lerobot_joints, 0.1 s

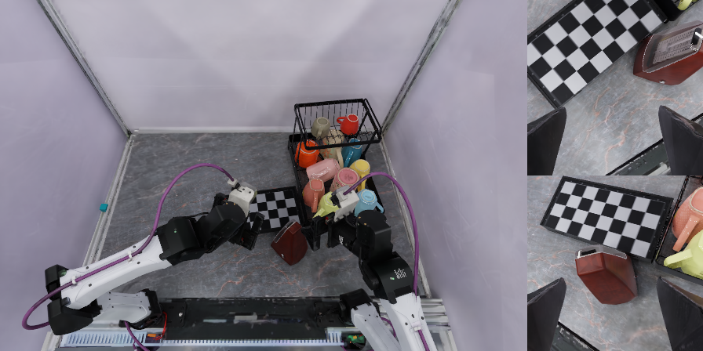R joints 15 38 52 -41 -18 4, 204 -189 258, 73 53 -44, 49 -85 -20, 87. L joints -63 77 77 -45 -23 -24, 207 16 248, 64 -42 -65, -51 -86 5, 87. Camera -94 -40 981, 53 0 -85, 0 -100 0
{"right_j1.pos": 15.3, "right_j2.pos": 38.0, "right_j3.pos": 51.8, "right_j4.pos": -41.3, "right_j5.pos": -17.9, "right_j6.pos": 4.1, "right_grip.pos": 100, "left_j1.pos": -63.5, "left_j2.pos": 76.7, "left_j3.pos": 77.0, "left_j4.pos": -44.7, "left_j5.pos": -23.0, "left_j6.pos": -24.1, "left_grip.pos": 100}

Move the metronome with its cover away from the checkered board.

{"right_j1.pos": 0.5, "right_j2.pos": 41.7, "right_j3.pos": 56.0, "right_j4.pos": -48.8, "right_j5.pos": -28.2, "right_j6.pos": -4.4, "right_grip.pos": 100, "left_j1.pos": -66.7, "left_j2.pos": 81.8, "left_j3.pos": 79.3, "left_j4.pos": -39.1, "left_j5.pos": -20.8, "left_j6.pos": -19.6, "left_grip.pos": 100}
